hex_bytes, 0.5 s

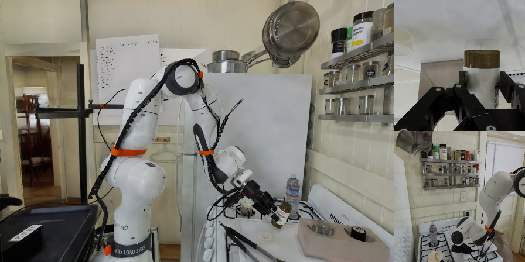R 332 401 731, 68 56 -48, 58 0 81, 45. Camera 522, 0 10 99, 100 -3 0

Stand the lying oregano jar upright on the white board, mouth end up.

87080385180C6FD800F32
